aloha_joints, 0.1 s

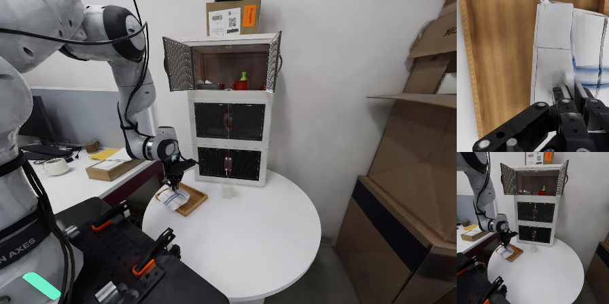R joints 25 55 -2 -115 3 169 -65, 499 209 86, 2 -1 -100, -100 8 -2, 9. Camera 29 -389 602, 80 46 -39, 50 -87 0
[0.438, 0.955, -0.036, -2.012, 0.061, 2.957, -1.128, 0.10]

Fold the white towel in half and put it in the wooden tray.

[0.386, 1.014, -0.019, -1.877, 0.047, 2.863, -1.170, 0.00]
